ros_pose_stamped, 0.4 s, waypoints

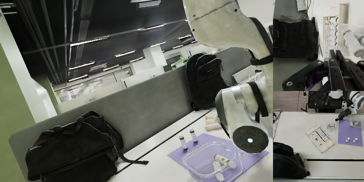R 424 -41 103, 51 -83 -24, -14 20 -97, 3. Camera 41 584 413, 89 -45 -5, -44 -82 -36
pose: {position: {x: 0.4235, y: -0.0414, z: 0.1025}, orientation: {x: -0.219, y: 0.758, z: -0.592, w: 0.165}}
gripper: {position: 0.0034}

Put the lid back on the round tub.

pose: {position: {x: 0.4233, y: -0.0407, z: 0.0942}, orientation: {x: -0.216, y: 0.767, z: -0.581, w: 0.165}}
gripper: {position: 0.0018}
